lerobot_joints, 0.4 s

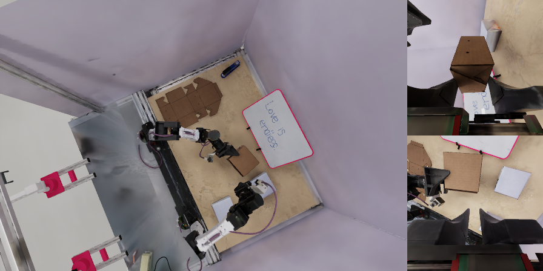R joints 11 90 100 -63 -16 -1, 353 -188 276, 50 38 -78, 35 -91 -21, 26. L joints -29 112 55 46 46 100, 406 -32 158, 25 -96 -14, -2 14 -99, 75. Camera 236 43 1490, 4 8 -100, 89 -45 0
{"right_j1.pos": 11.0, "right_j2.pos": 90.2, "right_j3.pos": 100.1, "right_j4.pos": -62.9, "right_j5.pos": -15.6, "right_j6.pos": -0.9, "right_grip.pos": 29, "left_j1.pos": -29.0, "left_j2.pos": 111.8, "left_j3.pos": 54.7, "left_j4.pos": 45.7, "left_j5.pos": 45.5, "left_j6.pos": 99.8, "left_grip.pos": 84}

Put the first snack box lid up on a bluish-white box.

{"right_j1.pos": 5.0, "right_j2.pos": 87.3, "right_j3.pos": 105.8, "right_j4.pos": -70.2, "right_j5.pos": -10.8, "right_j6.pos": -7.3, "right_grip.pos": 37, "left_j1.pos": -30.3, "left_j2.pos": 117.0, "left_j3.pos": 61.2, "left_j4.pos": 46.1, "left_j5.pos": 47.3, "left_j6.pos": 97.5, "left_grip.pos": 74}
